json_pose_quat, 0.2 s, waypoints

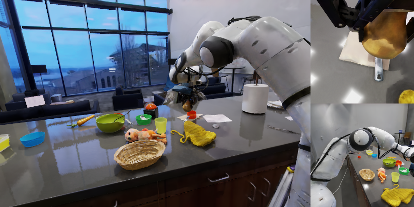R 669 -350 114, 14 -17 -98, -99 -11 -12, 63. Camera 37 500 424, 73 -63 -26, -66 -75 -6
{"arm": {"position": [0.669, -0.350, 0.114], "rotation": [0.016, 0.737, -0.667, 0.108], "gripper": 0.063}}

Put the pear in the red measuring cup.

{"arm": {"position": [0.679, -0.389, 0.121], "rotation": [0.012, 0.780, -0.617, 0.100], "gripper": 0.023}}
